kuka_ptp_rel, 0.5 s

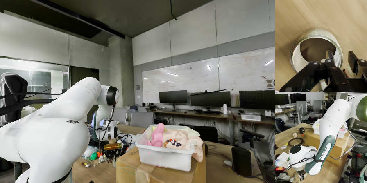R joints 23 55 9 -97 -18 152 -3, 545 352 40, 1 0 -100, -73 68 -1, 30. Camera -99 -391 602, 81 58 1, 58 -81 -5

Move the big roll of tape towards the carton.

PTP_REL {A1 -0.05, A2 -0.39, A3 0.03, A4 -0.51, A5 0.00, A6 0.05, A7 0.02}
GRIP(0.2)
